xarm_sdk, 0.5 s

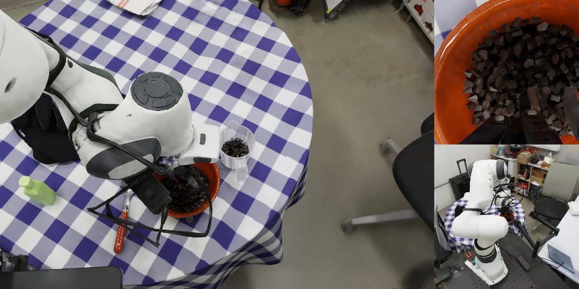R 374 -418 54, -1 0 -100, 77 64 0, 24. Camera 81 -487 822, 44 -2 -90, -6 -100 0
arm.set_servo_cartesian([374.1, -418.5, 53.6, -179.8, -0.4, 129.7])
arm.set_gripper_position(231)

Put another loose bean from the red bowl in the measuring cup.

arm.set_servo_cartesian([374.7, -417.0, 42.1, -179.5, -0.1, 127.4])
arm.set_gripper_position(228)
